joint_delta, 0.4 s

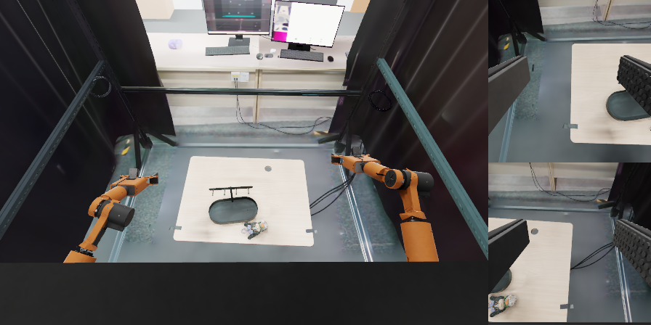R joints 112 -77 -87 -78 16 53 -9, 616 -391 590, 74 0 -67, 2 -100 2, 72. L joints -81 -88 105 -102 16 46 -19, 559 393 544, 74 0 -67, -2 -100 -3, 73. Torso joints 420. Base. Camera 58 -1 1334, 58 0 -82, 0 -100 -1

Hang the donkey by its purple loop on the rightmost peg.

B519498500
